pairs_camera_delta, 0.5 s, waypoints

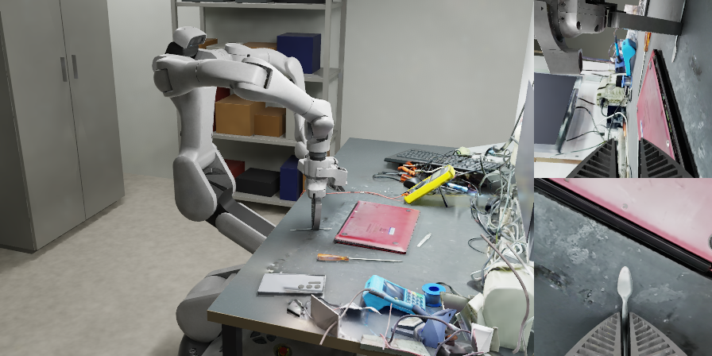R 162 160 1884, 0 94 34, 9 34 -94, 5. L 269 29 2022, 33 43 -84, -15 91 40, 21. Base. Camera 810, 0 -94 -34

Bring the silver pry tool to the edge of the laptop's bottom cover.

R: position x=+12 y=-13 z=-8 rotation rx=-0.5 ry=+0.2 rz=+0.1 grip=-5 | L: position x=+0 y=+0 z=+0 grip=+1 | base forward=+0 left=+0 turn_left=+0.0
